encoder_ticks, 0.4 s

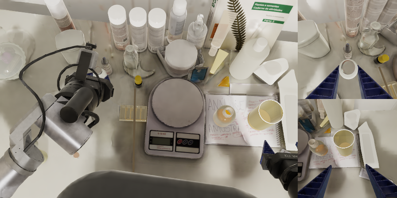R joints 32 -49 -2 -141 -24 48 -63, 295 -325 137, 70 6 -71, 7 -100 0, 78. L joints -11 28 -26 -116 1 67 55, 433 166 91, 70 -7 -71, -11 -99 -1, 38. Camera 143 -11 889, 29 4 -96, 13 -99 0
2411,1489,2020,448,1778,2598,1335,78,1920,2364,1753,730,2064,2811,2676,38

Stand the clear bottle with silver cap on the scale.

2411,1489,2020,447,1778,2598,1334,78,1918,2308,1649,606,2003,2928,2690,0
